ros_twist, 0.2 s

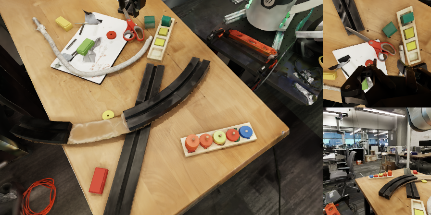R 426 -302 113, 2 0 -100, -13 99 -1, 55. Camera 781 219 606, -31 -33 -89, -71 70 -1

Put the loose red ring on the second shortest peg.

twist: {linear: {x: 0.116, y: -0.089, z: -0.026}, angular: {x: -0.01, y: 0.00, z: -0.43}}
gripper: {position: 0.055}
